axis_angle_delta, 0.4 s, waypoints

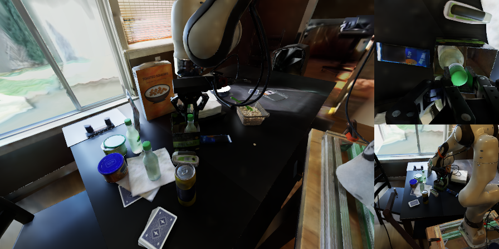R 523 59 162, 0 0 -100, 69 72 0, 25. Camera 255 426 467, 49 -63 -60, -81 -59 -4

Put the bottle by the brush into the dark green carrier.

position: 0.1 0.0 0.0; rotation: -0.69 -0.67 -0.28 0.3; gripper: 4.7
